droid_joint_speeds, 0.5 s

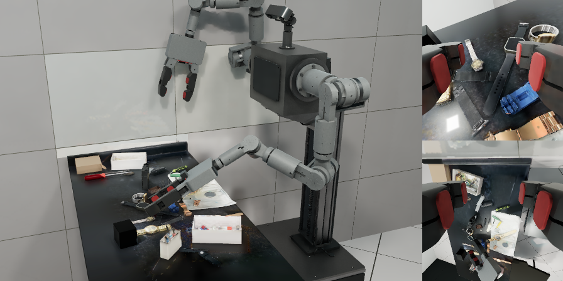R joints 79 107 64 90 -151 -73 -118, 379 -397 319, 28 2 -96, -96 -2 -28, 106. L joints -86 -95 145 -105 46 62 -33, 626 140 36, 83 -19 -53, -35 -91 -22, 106. Camera 943 1678 870, -32 -88 -34, -94 34 0

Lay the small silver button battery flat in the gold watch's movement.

[0.00, 0.00, 0.00, 0.00, 0.00, 0.00, 0.00, 0.00, 0.00, -0.01, 0.00, 0.02, 0.02, -0.01, -0.02, 0.00]
